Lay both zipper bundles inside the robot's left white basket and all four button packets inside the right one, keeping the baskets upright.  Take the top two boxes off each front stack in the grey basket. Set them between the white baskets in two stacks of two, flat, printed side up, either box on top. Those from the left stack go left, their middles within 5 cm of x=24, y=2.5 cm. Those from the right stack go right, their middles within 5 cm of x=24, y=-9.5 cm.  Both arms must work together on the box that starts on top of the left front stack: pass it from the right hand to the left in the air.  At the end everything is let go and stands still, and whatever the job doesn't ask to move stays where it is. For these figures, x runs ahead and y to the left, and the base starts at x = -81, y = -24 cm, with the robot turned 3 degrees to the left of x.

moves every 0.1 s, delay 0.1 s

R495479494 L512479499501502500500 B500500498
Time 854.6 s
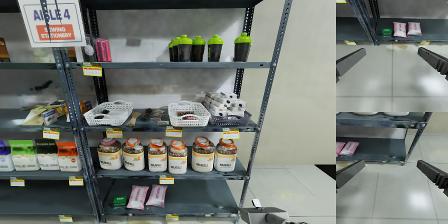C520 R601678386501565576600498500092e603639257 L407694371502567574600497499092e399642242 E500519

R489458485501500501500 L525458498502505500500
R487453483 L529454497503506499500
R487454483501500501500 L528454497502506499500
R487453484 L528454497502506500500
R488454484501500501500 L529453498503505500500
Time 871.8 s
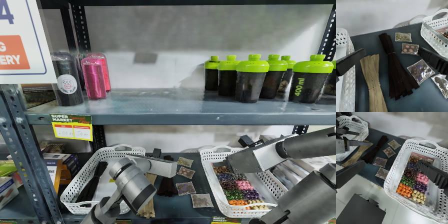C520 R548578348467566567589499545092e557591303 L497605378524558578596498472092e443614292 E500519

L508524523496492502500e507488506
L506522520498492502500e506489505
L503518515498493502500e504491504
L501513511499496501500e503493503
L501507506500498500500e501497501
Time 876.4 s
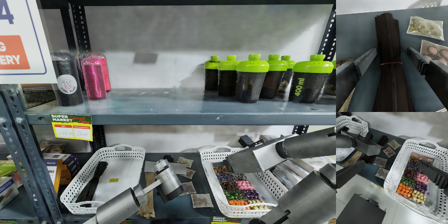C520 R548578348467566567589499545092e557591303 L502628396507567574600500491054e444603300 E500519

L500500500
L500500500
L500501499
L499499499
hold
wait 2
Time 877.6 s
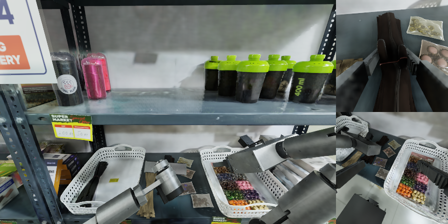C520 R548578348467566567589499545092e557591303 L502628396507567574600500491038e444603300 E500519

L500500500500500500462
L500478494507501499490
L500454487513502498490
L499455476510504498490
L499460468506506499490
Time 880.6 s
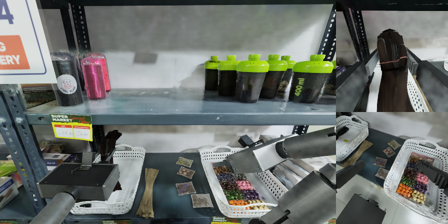C520 R548578348467566567589499545092e557591303 L449573357504504600600500496038e421635274 E500519

hold
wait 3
L498506502497499500490e500499501
L492521508490496500490e504495507
L487538512482493500490e510490514
L485547509477492499490e514487517
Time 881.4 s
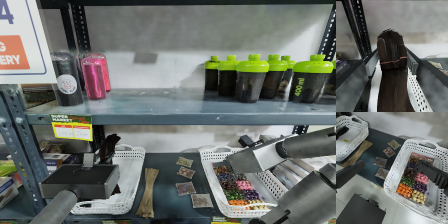C520 R548578348467566567589499545092e557591303 L447580359500515599600499500038e423633277 E500519

L486546502476493499490e516485517
L490538496479494499490e514486515
L495523495486496499490e509490510
L498507498495499500490e504495504
hold
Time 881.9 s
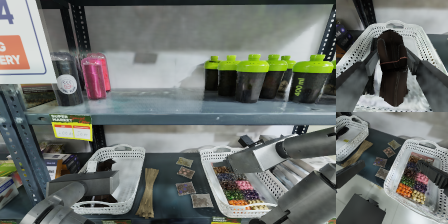C520 R548578348467566567589499545092e557591303 L441599359490548587599500511038e428627284 E500519

hold
hold
hold
L501502505499500501490e500498502
L502509517496501501490e499496505
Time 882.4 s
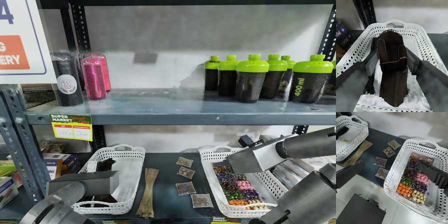C520 R548578348467566567589499545092e557591303 L441600360490549587599500511038e429627284 E500519

L502516529492502501490e499494508
L501522534490503500490e498492510
L500522531491503497490e497493508
L500515520494502497490e499496505
L500506507e500498502
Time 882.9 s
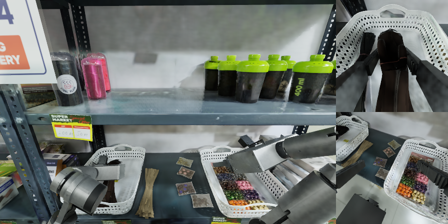C520 R548578348467566567589499545092e557591303 L441610374494561579600500507038e428624287 E500519

hold
hold
hold
hold
L501513511498501501490e497501499
L502541529493504500490e490503498
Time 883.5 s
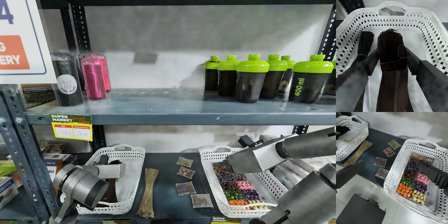C520 R548578348467566567589499545092e557591303 L442612376495562578600500506038e427624288 E500519

L501548529491504499490e488504498
L499524512496501499490e494501499
L499504502
hold
hold
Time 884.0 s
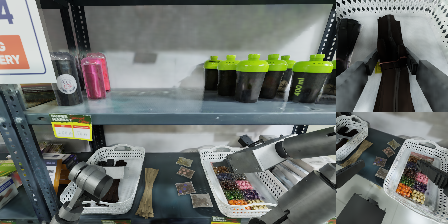C520 R548578348467566567589499545092e557591303 L442625384499568573600500502038e424625287 E500519

hold
L500500500500500500514
L500500500500500500510
L500499500500500500507
hold
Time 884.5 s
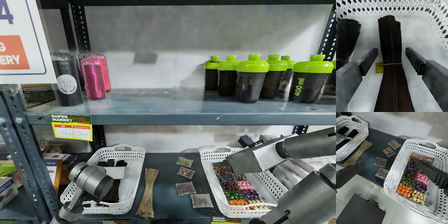C520 R548578348467566567589499545092e557591303 L442625384499568573600500502049e424625287 E500519

hold
hold
L503486498507500501500
L506472495514500501500
L514467490512501500500
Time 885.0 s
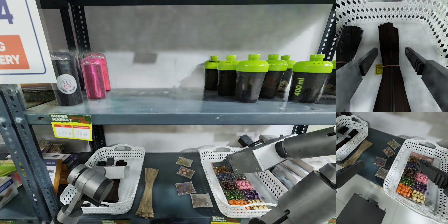C520 R548578348467566567589499545092e557591303 L443620384498562578600500502048e425626286 E500519

L521464487509502500500
L525463486508502500500
L525465485507502500500
L514480491504502500500
L503495498
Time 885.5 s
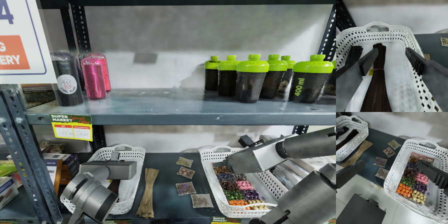C520 R549578348467566567590499545092e557591303 L454603377501549587600500499048e431625285 E500519

hold
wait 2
L517498496498498499500e516493502
L547490486496495499500e545478504
L551482482497495500500e548474503
L525488490e524486501
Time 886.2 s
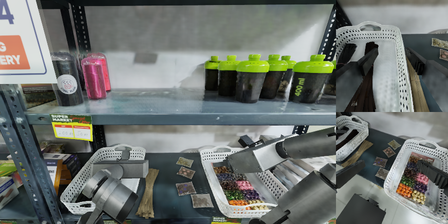C520 R549578348467566567590499545092e557591303 L467600374498552585600500503048e440621286 E500519

L505497498
hold
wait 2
L508503500498501500500e501496503
L526513498494502501500e502489511
L539525494489501504500e503480518
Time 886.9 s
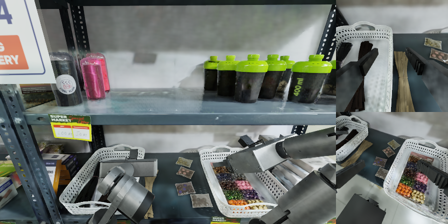C520 R548578348467566567589499545092e557591303 L473600372497555584600500504048e445616288 E500519

L536533491486499507500e504473522
L523533490486496508500e504471521
L509527490488493508500e504474517
L501515493493495506500e503482511
L499504498498498502500e501493504
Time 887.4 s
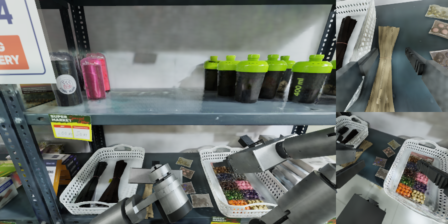C520 R548578348467566567590499545092e557591303 L486616367485572568599512509048e447604297 E500519

hold
hold
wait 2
L497503502499499500500
L494507505498497500500
L493507505498496500500
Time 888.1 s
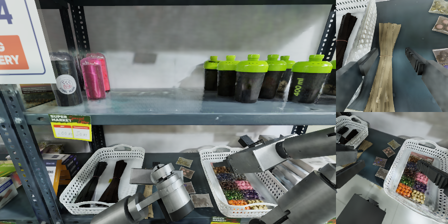C520 R548578348467566567589499545092e557591303 L485618367483573566598514511048e447603298 E500519

L494506504498497500500
L495506504499498500500
L496505504499498500500e504503495
L496505503499497500500e505502495
L498504501
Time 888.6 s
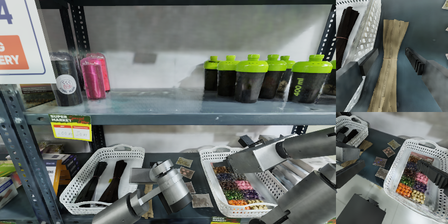C520 R548578348467566567589499545092e557591303 L482621370479575563598514516048e447603298 E500519

L498503501498499500500
L498504501
L499505501498500499500
L499504501
L499503501499499500500
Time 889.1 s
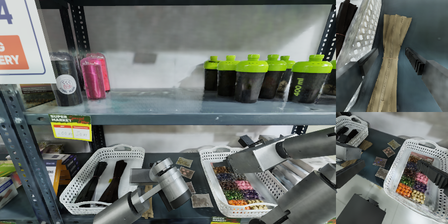C520 R548578348467566567589499545092e557591303 L481623370479577560598514517048e448603297 E500519

L499504501498499500500
L499504501
L499503501499499500500
L499503500
L499503500498500499500
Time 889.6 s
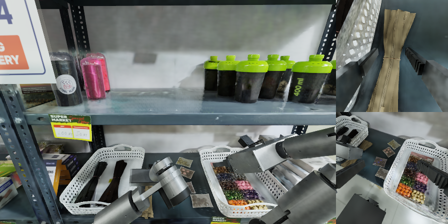C520 R548578348467566567589499545092e557591303 L480626371477578558597515518048e448603298 E500519

L498503501
L499503501499499500500
L499503501
L499503501498500500500
L499502501
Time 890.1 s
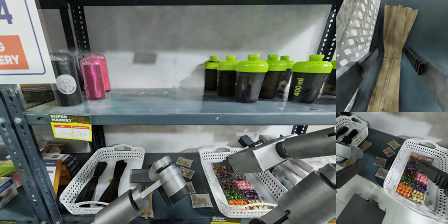C520 R548578348467566567589499545092e557591303 L480627371477580556597514519048e448603298 E500519

hold
hold
hold
hold
L500500500500500500460
L500500500500500500460
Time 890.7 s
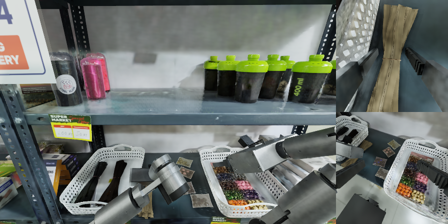C520 R548578348467566567589499545092e557591303 L480627371478581555597514519043e448602298 E500519

L500499500500500500463
L500499500500500500465
L500500500500500500465
L500500500500500500465
L507488498504506500490
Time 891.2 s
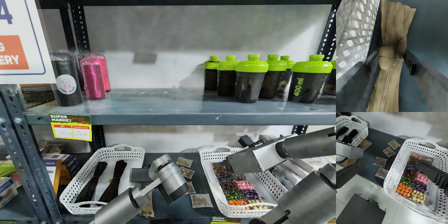C520 R548578348467566567589499545092e557591303 L480627371478581555597514519035e447603298 E500519

L514475497509512500490
L512472496511512499490
L508472496512510497490
L504473497513507495490
L500473497514506494490e490519490
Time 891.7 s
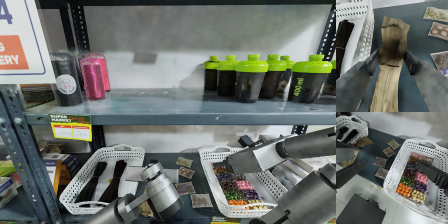C520 R548578348467566567589499545092e557591303 L485614370492569572600509502035e443607298 E500519

L499472496515506494490e491521487
L500472494514505493490
L500470493514506495490
L500468493515507496490
L500467492515507497490e493518486
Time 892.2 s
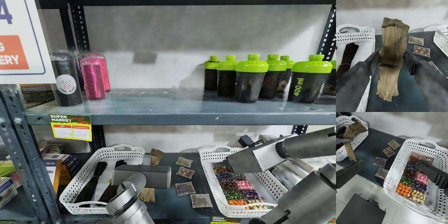C520 R548578348467566567589499545092e557591303 L486598367508546588600499492035e436615294 E500519

L500467491515507497490e497519482
L500468490514507496490
L499467491514508498490
L500467491514508497490e502520473
L500467490515507497490e500519473
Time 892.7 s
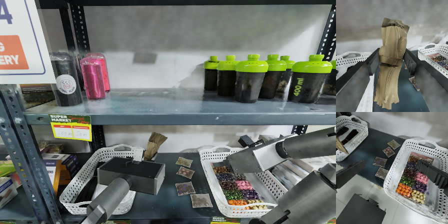C520 R548578348467566567589499545092e557591303 L486579362523519595597499476035e433624286 E500519

L499483494508503498490
L499497499
hold
hold
hold
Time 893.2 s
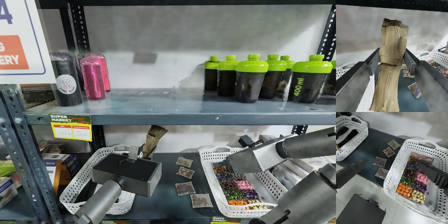C520 R548578348467566567589499545092e557591303 L486572360528508596596500472035e433628280 E500519

B501504500
B501508500
B501513500
B501516500
B501517500
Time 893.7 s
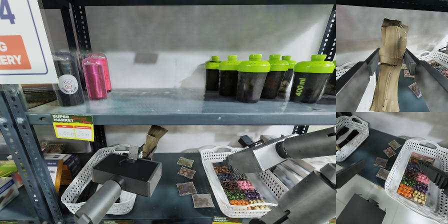C520 R548578348467566567589499545092e556591303 L485572360528508596596500472035e432628280 E500519

B501517500
B501517500
B501517500
B501512500
B501507500
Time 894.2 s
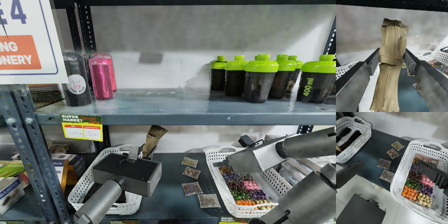C520 R547578349468566568590499543092e555592303 L484573361529508595596500471035e431629282 E500519

hold
hold
hold
hold
L486498499501497500490e503503493
L454497496501488500490e511509478
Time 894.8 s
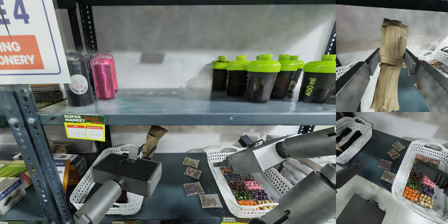C520 R547578349468566568590499543092e555592303 L483573361528508596596500472035e431629281 E500519

L429502491499480500490e517512467
L441506491498483499490e514509472
L475504496499493499490e505504488
L496501499
hold
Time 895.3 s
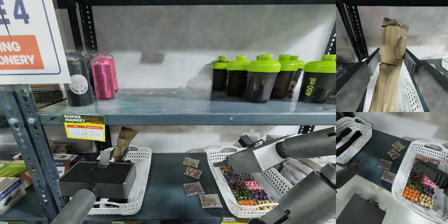C519 R543572349468566568590499543092e551586303 L456568359506509599600500494035e432627271 E500519

hold
hold
hold
L500507503496499500490e503498501
L499527508488497501490e510494504
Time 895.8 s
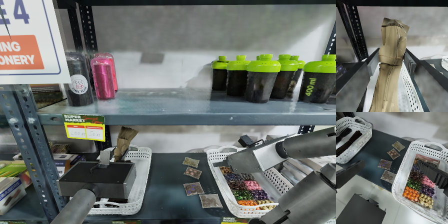C519 R543572349468566568590499543092e551586303 L456568359506510599600500494035e433626271 E500519

L499547509479496501490e515490506
L499555505475496500490e518487507
L501549500477497500490e517488506
L502531497484498500490e512491504
L501511498494499500490e505496502
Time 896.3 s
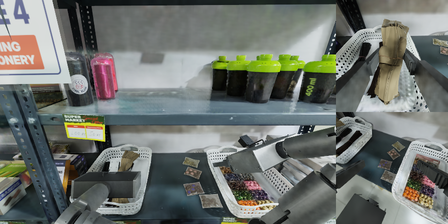C519 R543572349468566568590499543092e551586303 L456592361499546589600500501035e440622274 E500519

hold
hold
hold
hold
L501502505499500500490e499498503
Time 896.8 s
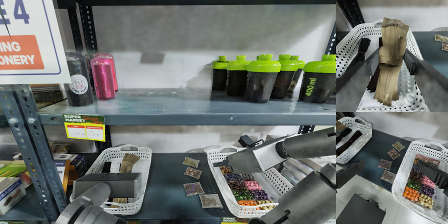C519 R543572349468566568590499543092e551586303 L456594361499549587600500501035e441620275 E500519

L502509518496500501490e498495510
L502517530493499501490e497491517
L501521534491499500490e496488520
L499521530491499499490e497488518
L499514520494499498490e498492512
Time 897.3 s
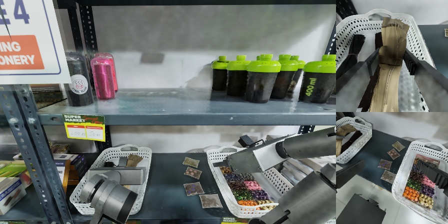C519 R543572349468566568590499543092e551586303 L456602373498559581600501502035e440617281 E500519

L500504508e499496505
hold
hold
hold
hold
L500508506497500501490e500497503
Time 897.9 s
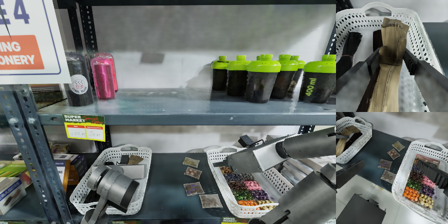C519 R543572349468566568590499543092e551586303 L456604377498562579600500503035e439615284 E500519

L501526520491499501490e499492511
L501539528487498499490e498488515
L500532520490499498490e498490512
L500512508496500499490e499496505
L500501501
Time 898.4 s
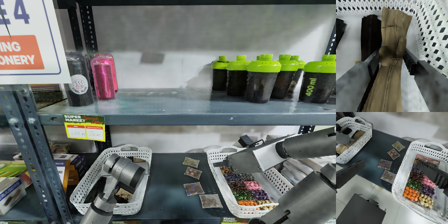C519 R543572349468566568590499543092e551586303 L457618386497573569600500504034e439612289 E500519

L500500500
hold
hold
hold
hold
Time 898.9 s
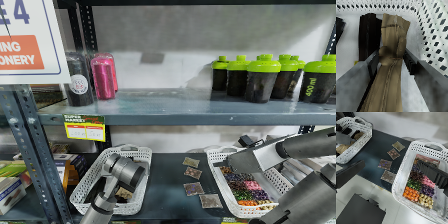C519 R543572349468566568590499543092e551586303 L457618386497573568600500504034e439611289 E500519

hold
L500499500500500500514
L500499500500500500514
L500500500500500500510
hold
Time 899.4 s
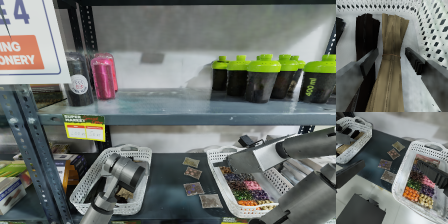C519 R543572349468566568590499543092e551586303 L457618386497573568600500504047e439611289 E500519

hold
hold
L499487497507500501500
L499474495513500501500
L497472486514501501500
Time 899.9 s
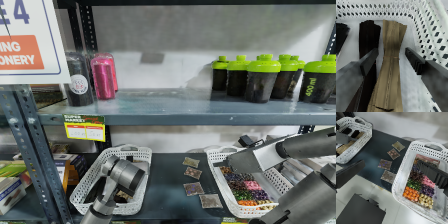C519 R543572349468566568590499543092e551586303 L457614385497568573600500504047e438613287 E500519

L494471479515503501500e481520487
L492473473514503500500e478521486
L491472470514503500500
L491472470514504500500
L490472470514504501500
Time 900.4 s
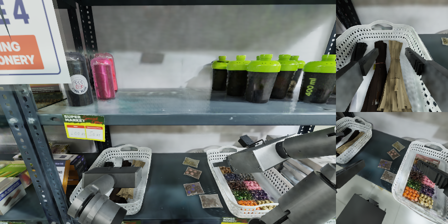C519 R543572349468566568590499543092e551586303 L453597372501544590600499499047e430623280 E500519

L494485483508502501500
L499498496e504503492
Le507500494
hold
hold
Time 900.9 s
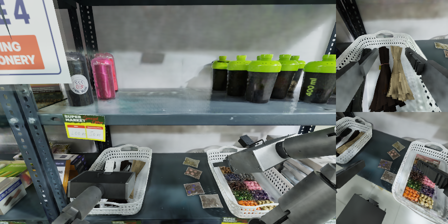C519 R543572349468566568590499543092e551586303 L451592366503536593600501496047e426627275 E500519

hold
R500502503499501500500e500502499
R499507511499506500500e497508494
R498513519499512500500e494517488
R496518525499515500500e492522483
R493520528501516500500e491525479
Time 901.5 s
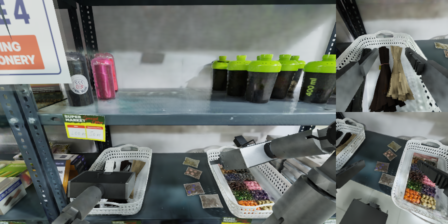C519 R543576355477567571595500531092e549591300 L451592366503536593600501496047e426627275 E500519

R489521527503515500500e491526476
R487519524504514499500e491524475
R486516519505511499500e492520477
R486511513505507500500e495515481
R491507507503504500500e497508489
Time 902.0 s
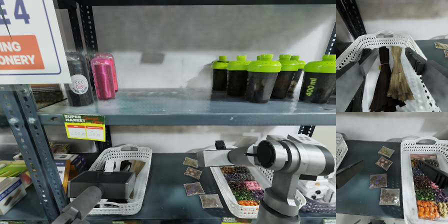C519 R537585368496561579600500506092e545603289 L451592366503536593600501496047e426627275 E500519

R497503502e499503496
hold
hold
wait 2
R498501502499501500500e500499501
R494505507498503501500e500498502
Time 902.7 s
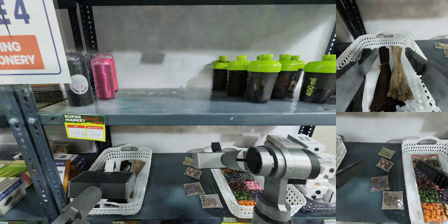C519 R535587369498561580600499503092e544605286 L451592366503536593600501496047e426627275 E500519

R490511514498506501500e500498503
R488517519497509501500e500497503
R487521521497511500500e500495505
R487524522498512500500e501495506
R489527522499513499500e501495506
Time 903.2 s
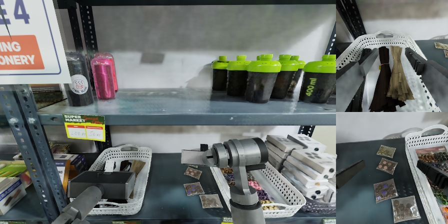C519 R529596378509565576599502487092e544603288 L451592366503536593600501496047e426627275 E500519

R493528521500513498500e500494506
R497525518501511498500e500495505
R499522515502509498500e500495504
R500517511502507498500e500496504
R501509506501505499500e500496503
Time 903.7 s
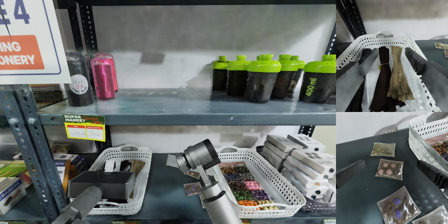C519 R526610388526563573594500466092e545601290 L451592366503536593600501496047e426627275 E500519

R501502503e500497501
hold
hold
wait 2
R500501501
R500503501
